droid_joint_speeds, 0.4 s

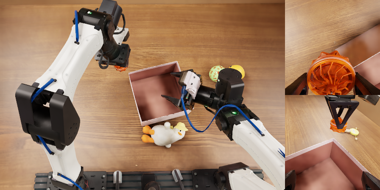R joints 10 72 30 14 -49 -32, 294 -66 168, 42 85 -32, 91 -40 14, 77. L joints -17 118 106 -72 9 -3, 395 100 132, 5 -19 -98, -26 -95 17, 51. Camera 64 29 785, 31 -1 -95, -2 -100 1

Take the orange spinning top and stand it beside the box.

[0.00, 0.00, 0.00, 0.00, 0.00, 0.00, 0.21, -0.15, -0.18, -0.32, 0.25, 0.28, -0.03, 0.89]
